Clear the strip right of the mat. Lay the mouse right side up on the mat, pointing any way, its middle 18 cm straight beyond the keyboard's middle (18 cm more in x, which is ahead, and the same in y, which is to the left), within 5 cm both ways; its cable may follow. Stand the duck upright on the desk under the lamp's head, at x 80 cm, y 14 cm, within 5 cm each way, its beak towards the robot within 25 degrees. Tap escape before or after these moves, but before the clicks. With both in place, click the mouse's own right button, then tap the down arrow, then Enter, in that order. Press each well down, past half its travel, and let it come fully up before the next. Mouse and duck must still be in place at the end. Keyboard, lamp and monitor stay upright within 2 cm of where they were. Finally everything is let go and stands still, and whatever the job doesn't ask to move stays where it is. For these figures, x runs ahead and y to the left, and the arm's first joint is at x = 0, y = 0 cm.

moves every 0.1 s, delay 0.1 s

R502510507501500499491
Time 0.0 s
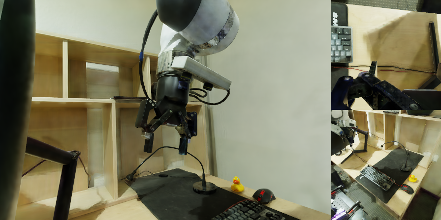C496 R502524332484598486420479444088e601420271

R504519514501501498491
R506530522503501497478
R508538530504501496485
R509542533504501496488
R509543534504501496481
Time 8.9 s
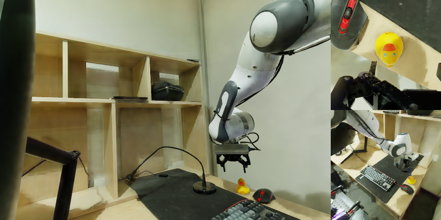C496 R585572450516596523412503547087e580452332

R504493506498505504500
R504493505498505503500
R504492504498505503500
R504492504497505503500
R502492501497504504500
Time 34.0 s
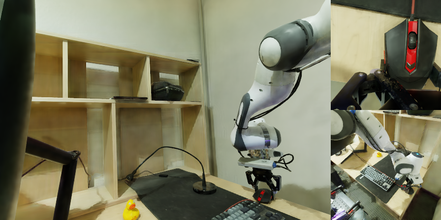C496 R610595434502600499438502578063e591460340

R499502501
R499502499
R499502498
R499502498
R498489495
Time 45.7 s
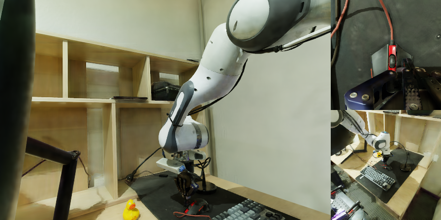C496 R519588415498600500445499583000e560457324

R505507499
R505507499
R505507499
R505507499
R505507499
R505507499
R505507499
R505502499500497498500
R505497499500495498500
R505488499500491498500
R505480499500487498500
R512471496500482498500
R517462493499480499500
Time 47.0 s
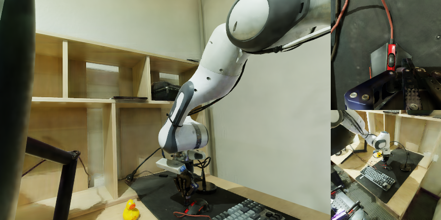C496 R519588415499600501440499580000e560457323

R528458487499476499500
R538457480498474499500
R546464473498473500500
R550472468498472500500
R538478472498478501500
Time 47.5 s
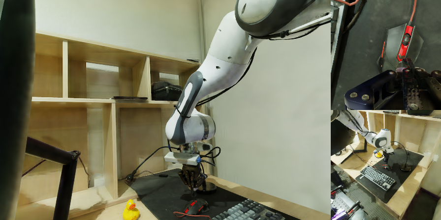C496 R529580415501600501421500561000e565450321

R537483471499478501500
R537485472500477501500
R530486476500480501500
R534486475500479501500
R538485474500477502500
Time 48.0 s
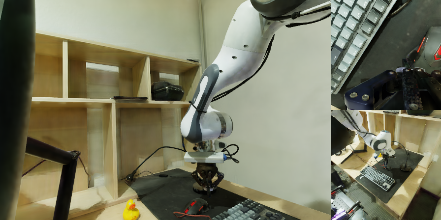C496 R543579409502600499409502541000e572443319

R531485477501481502500
R535484476501479502500
R537484475501477502500
R529484477501480501500
R534485476501479501500
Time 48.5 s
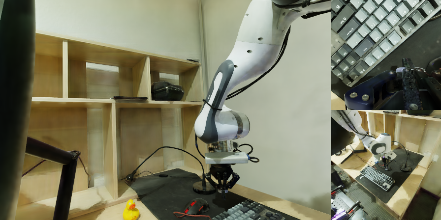C496 R555580403501600499402501519000e579438317

R536485475501477501500
R529485478501481502500
R533485477501479502500
R537485476501477501500
R529485479501480501500
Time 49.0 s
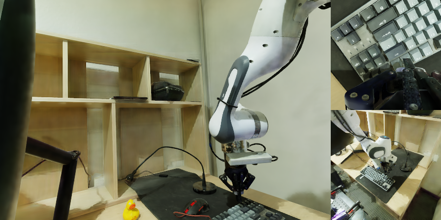C496 R567580398501600499400501498000e585435315

R533486478501479501500
R535487477501477501500
R528488480502480501500
R528492480502480501500
R525494481502480502500
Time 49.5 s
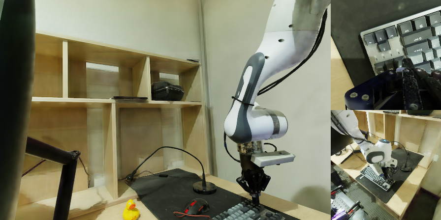C496 R580580393501600498403501476000e591432313

R523496482501480502500
R516494486501485501500
R512495488502487501500
R508495490502488501500
R507496490502489502500
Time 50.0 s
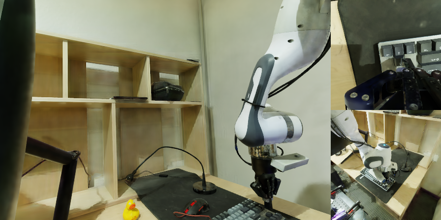C496 R587583390501600498408501460000e594432313

R508497491501490501500
R508497492501491501500
R507498493502491501500
R506499494502491501500
R506500494502491501500
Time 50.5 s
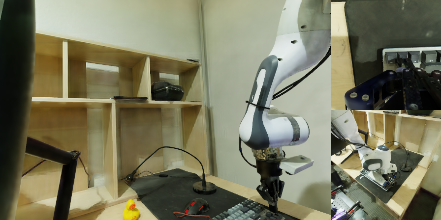C496 R590584388501600498412500452000e595432313

R504499495501493501500
R503497496501495501500
R501495498501496501500
R500494498502497501500
R499494498502497501500
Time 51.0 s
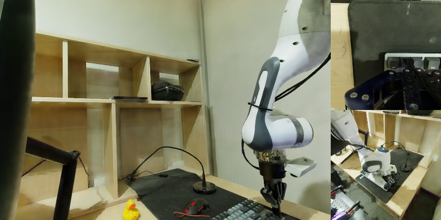C496 R592586387501600498414500448000e596432313

R499494498502497501500
R499494497501497501500
R500494497
R500494498
R500494498
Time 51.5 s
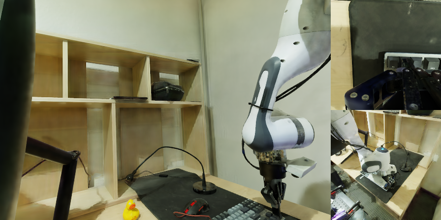C496 R592586387501600500416501446000e596432313

R499495499
R499497499
hold
hold
R500502499
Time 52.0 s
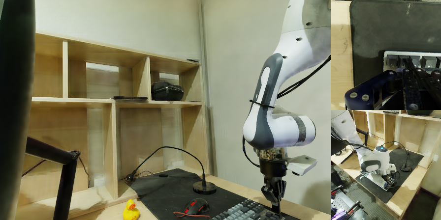C496 R592584386500600500416501446000e596431312

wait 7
R500506500
R500509500
R500512500
R500512501
R501512503
R501512506
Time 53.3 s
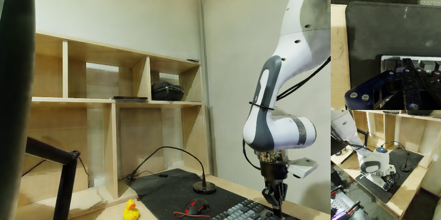C496 R591586384500600498416499446000e596431313

R501512507
R501510508
R501508508
R501506508
R501505508
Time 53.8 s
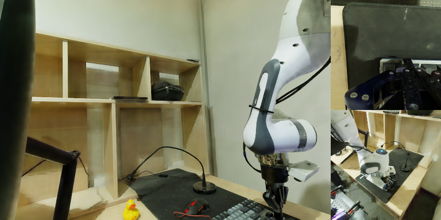C496 R591588384500600499416499446000e596432314

R501505507
R501504507
R502504506
R502504506
R502504505
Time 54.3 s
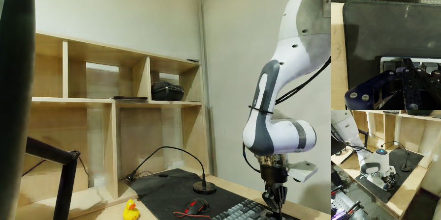C496 R591588385500600499416500446000e595433315

R502504505
R503504505
R503504505
R503504505
R503504505
R503504505
R503504505
R503504505
R503499505
R503494505
R503486505
R503477504
R493475504495501496500
R483475502490501493500
R471477498484501489500
R464479496481501486500
R474484497485502488500
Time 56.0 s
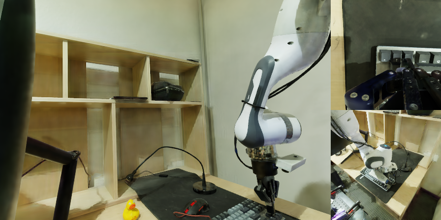C496 R586584387504599490417498445000e593433314

R480493499486502487500
R487500499487502487500
R492502499488502488500
R496506501492502490500
R501507501496502492500
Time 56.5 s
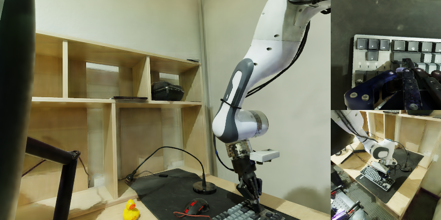C496 R576583386513596474417496445000e587437318

R504506499497502493500
R506502497498502494500
R505499497499502494500
R505499497499502494500
R505500497500502495500
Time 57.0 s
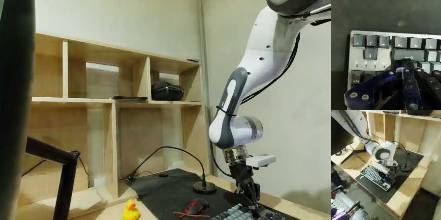C496 R575587387515595472417496445000e585440322

R505503497500502495500
R505504497500502495500
R505503497500502495500
R505503497500502495500
R505503497500502495500
R505503497500502495500
R505503497500502495500
R505503497499501495500
R505503497499501495500
R505503497499501496500
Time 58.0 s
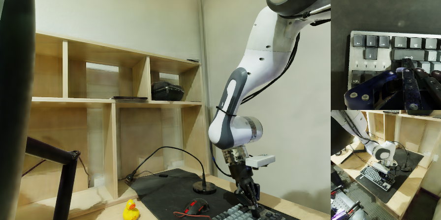C496 R575587387515595472416497445000e585440322

R505503497499501496500
R505503497499501496500
R505503497499501496500
R505503497499501496500
R505503497499501496500
R505498497499501496500
R505493497499501496500
R505485497499501496500
R505476497499501496500
R505467496501501497517
R505459496504502499517
R506445494507502501540
R507433489510502503538
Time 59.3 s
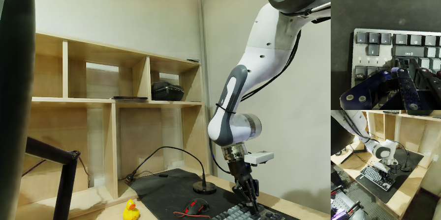C496 R575584389515595474416498445016e586439320

R507423485512501505540
R507418482514501507540
R506437481511501505540
R507458480507500503540
R506478482504500501531
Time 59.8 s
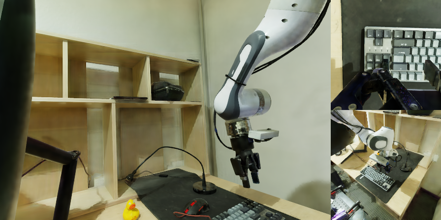C496 R575562390508599486416499446061e593428305

R506491485502500500522
R505495488501500499513
R505494490501500499505
R504492492
R502491495
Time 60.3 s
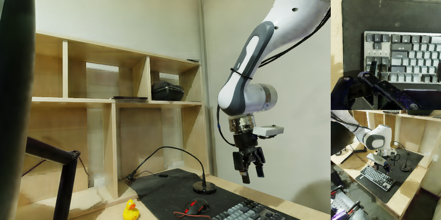C496 R576560387508599487416499446087e595426301

R500493496
R499496498
hold
hold
R500502501
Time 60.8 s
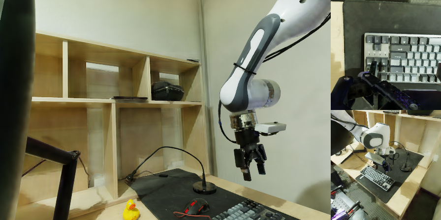C496 R576558385507599488416500446087e596424297

R500502502
R500502502
R500502502
R500502502
R500502502
R500502502
R500502502
R500501502
R500500503
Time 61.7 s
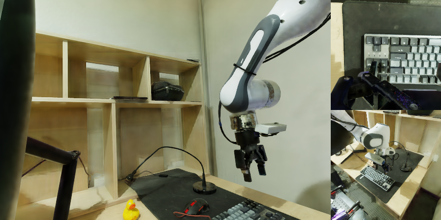C496 R577558385508599488416500446087e596424298

R500499503
R500499502
hold
hold
hold
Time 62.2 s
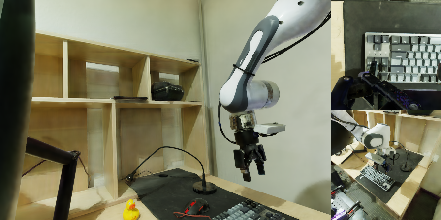C496 R576558386508599488416500447087e596425298

hold
hold
hold
hold
hold
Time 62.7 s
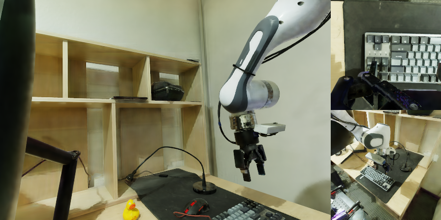C496 R576558386508599488416500447087e596425298

hold
hold
hold
hold
hold
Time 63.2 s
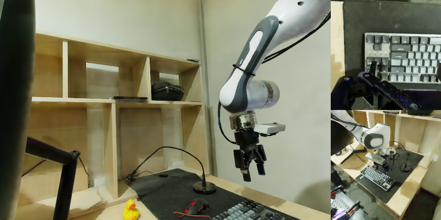C496 R577558386508599488416500447087e596425298

done
